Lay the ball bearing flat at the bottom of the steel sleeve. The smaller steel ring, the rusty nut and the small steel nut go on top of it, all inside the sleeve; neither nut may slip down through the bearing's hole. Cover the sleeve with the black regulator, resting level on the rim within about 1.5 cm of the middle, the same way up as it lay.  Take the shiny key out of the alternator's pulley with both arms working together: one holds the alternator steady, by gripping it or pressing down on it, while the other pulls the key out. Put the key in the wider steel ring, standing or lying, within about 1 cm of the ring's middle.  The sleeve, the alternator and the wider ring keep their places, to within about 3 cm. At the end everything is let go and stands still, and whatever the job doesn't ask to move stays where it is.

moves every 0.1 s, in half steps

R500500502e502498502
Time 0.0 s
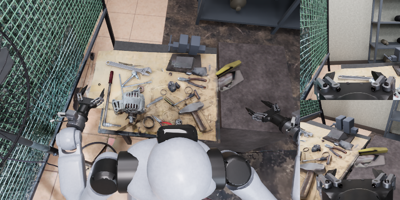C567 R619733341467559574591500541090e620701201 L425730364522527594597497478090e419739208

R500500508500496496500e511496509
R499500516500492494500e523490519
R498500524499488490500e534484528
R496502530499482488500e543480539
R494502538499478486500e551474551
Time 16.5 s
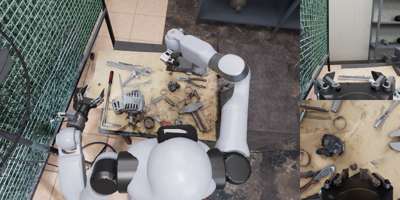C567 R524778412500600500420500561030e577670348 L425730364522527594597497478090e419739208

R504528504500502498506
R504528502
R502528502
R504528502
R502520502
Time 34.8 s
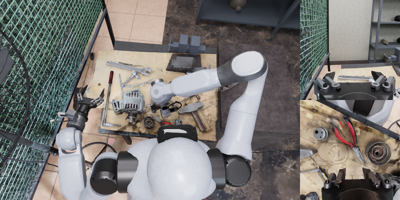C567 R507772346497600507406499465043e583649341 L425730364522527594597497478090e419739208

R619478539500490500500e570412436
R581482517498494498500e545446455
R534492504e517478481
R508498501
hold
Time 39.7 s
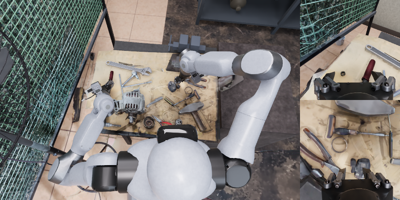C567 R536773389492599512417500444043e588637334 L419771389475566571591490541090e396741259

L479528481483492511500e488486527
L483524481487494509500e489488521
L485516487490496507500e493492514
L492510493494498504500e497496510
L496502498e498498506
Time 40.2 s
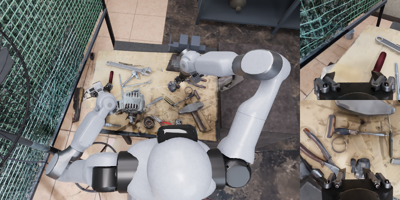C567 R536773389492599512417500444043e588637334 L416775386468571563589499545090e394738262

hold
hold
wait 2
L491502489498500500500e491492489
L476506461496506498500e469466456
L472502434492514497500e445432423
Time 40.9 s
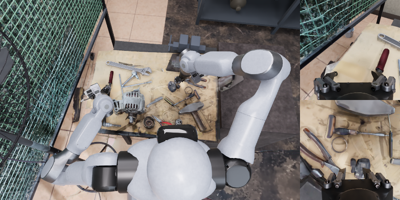C567 R536773389492599512417500444043e588637334 L413776380471573562591499542090e390734258

L481494421490520497500e437408418
L502484432492524499500e446406435
L511486453494518498500e465432460
L509494479496508500500e487472485
L504498494
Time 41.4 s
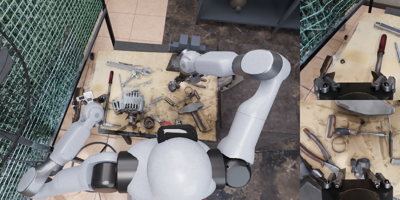C567 R536773389492599512417500444043e588637334 L413774369480577561595500530090e380718246

hold
hold
hold
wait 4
L489506509500494496487
L479512517500488494487
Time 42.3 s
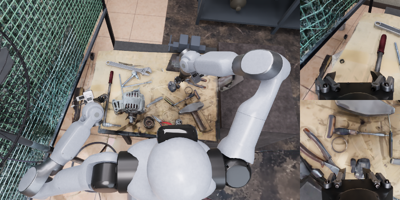C567 R536773389492599512417500444043e588637334 L412775370480577561595499532083e381719247

L469516522500484494478e490488527
L471516524500484494485e486478531
L465514524500484496478
L469516522500484494485
L471518522500484494478e501506524
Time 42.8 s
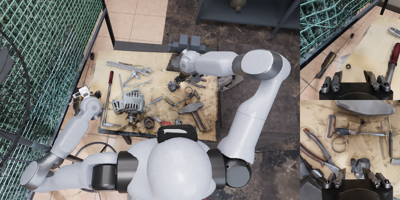C567 R536773389492599512417500444043e588637334 L406779375477578557589493545051e380720253

L473516520500484494485e498498524
L479510513500490498491
L485510511500492498488
L487512509500494498490
L487512509500494498493e497494512
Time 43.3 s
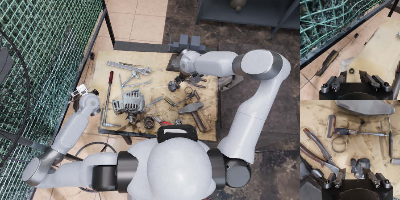C567 R536773389492599512417500444043e588637334 L402781378475579555585491552031e381721256

L490510507e495490512
L492510506
L494512506
L494514506
L496512504
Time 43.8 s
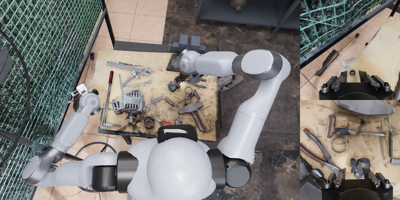C567 R536773389492599512417500444043e588637334 L401784380474579555584491553030e381720258

L496508502
L498502500
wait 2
L498508504
L498516506
L498518504
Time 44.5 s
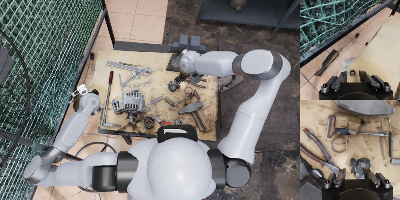C567 R536773389492599512417500444043e588637334 L400786380474579555584491553030e381721258

L498512502
L498506502
L498506502
L498504502500498500471
L498502500500498500471
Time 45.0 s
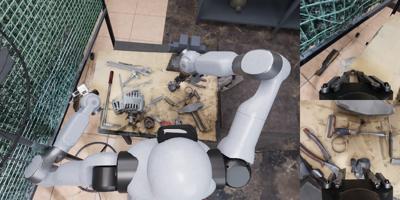C567 R536773389492599512417500444043e588637334 L400788381474579555584491553017e382722259

L500500500500500500483e494490504
L498500500500500500487e494490502
L498500500500500500487
L500502500500500500487
L500490500
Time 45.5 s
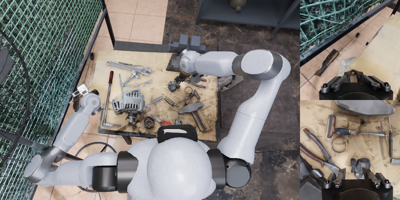C567 R536773389492599512417500444043e588637334 L400788381474580555584491553015e381721259

L500478500
L508464494
L515458489
L521458485
L523462481
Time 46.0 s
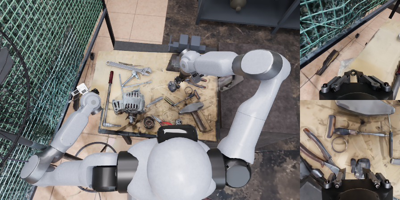C567 R536773389492599512417500444043e588637334 L403779378474579555584491553015e380718258

L523462481
L523462483e484468503
L513476489e488472505
L506490498
hold
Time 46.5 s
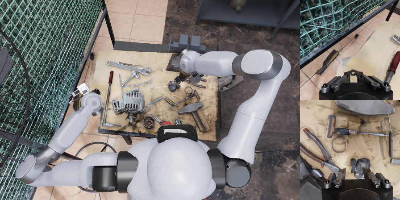C567 R536773389492599512417500444043e588637334 L406774375474579555584491553015e378715260

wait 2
L542494501502508500490e504510508
L641470505508532503490e520540531
L749426505518558505490e540570560
L802376491532570506490e555578583
L684410491524542502490e533542554
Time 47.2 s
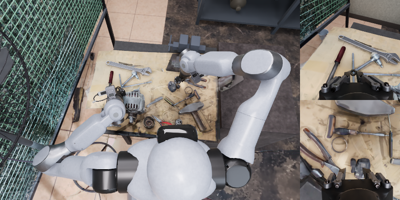C567 R536773389492599512417500444043e588637334 L451758376493569572598490518015e385727270

L651412477522536501490e531528550
L619414479522530505490e529524548
L581446481512520497490e518514527
L516488495
hold
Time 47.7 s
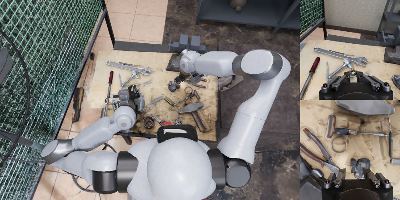C567 R536773389492599512417500444043e588637334 L470745372505561579599490501015e390731277

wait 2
L510502497500504500490e500498506
L535510488494512500490e499490520
L566522472488522501490e501482544
L587532456482530503490e500470560
L594544436476534505490e500458572
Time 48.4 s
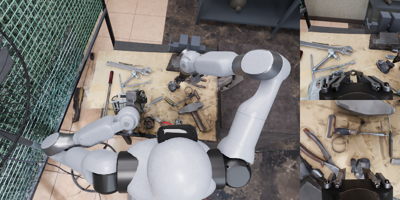C567 R536773389492599512417500444043e588637334 L485751364518569570598490485015e390725286

L583550423475536510490e501448576
L563558412471536514490e498438572
L536560408471534518490e498430568
L509558413471528522490e500426562
L485554419473522524490e501428554
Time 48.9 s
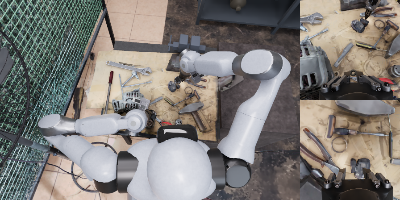C567 R536773389492599512417500444043e588637334 L496766340524588541591495459015e389710303

L472544436479516521490e503436542
L471534452483510517490e502450528
L478520471489504513490e503470518
L490506493496500506490e502488508
hold
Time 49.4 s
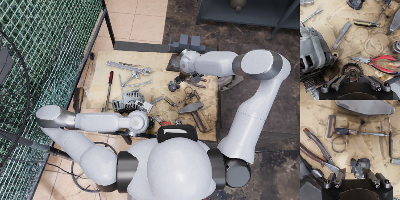C567 R536773389492599512417500444043e588637334 L491772331516594530588500453015e390701309

hold
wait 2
L498514500
L498524502
L498530498e496480504
L496530498e497470508
